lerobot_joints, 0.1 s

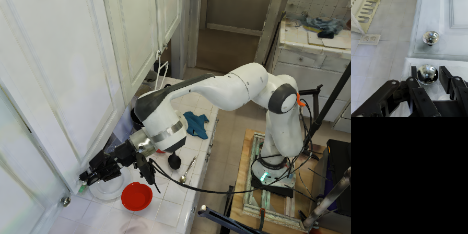R joints 20 18 31 -84 128 183 -44, 599 548 521, 63 75 -21, 13 16 98, 31. Camera 229 827 1214, 21 -64 -74, -95 -31 0
{"j1.pos": 20.3, "j2.pos": 17.8, "j3.pos": 31.2, "j4.pos": -84.0, "j5.pos": 128.1, "j6.pos": 183.2, "j7.pos": -44.5, "grip.pos": 38}

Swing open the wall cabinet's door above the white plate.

{"j1.pos": 13.4, "j2.pos": 6.2, "j3.pos": 35.9, "j4.pos": -100.0, "j5.pos": 124.3, "j6.pos": 174.5, "j7.pos": -36.6, "grip.pos": 0}
